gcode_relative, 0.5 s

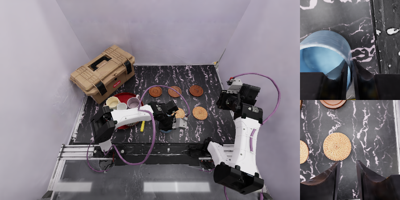R 229 -366 218, 74 -7 -67, -10 -99 -1, 28. L 119 -63 79, -18 -46 -87, -97 21 10, 6. Camera -126 23 852, 51 2 -86, 0 -100 -3

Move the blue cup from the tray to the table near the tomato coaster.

T1 G91 G1 X0.0 Y0.0 Z0.0 A0.0 B0.0 C0.0 S28.0
T2 G91 G1 X-0.2 Y0.3 Z1.0 A0.1 B0.1 C0.1 S0.0
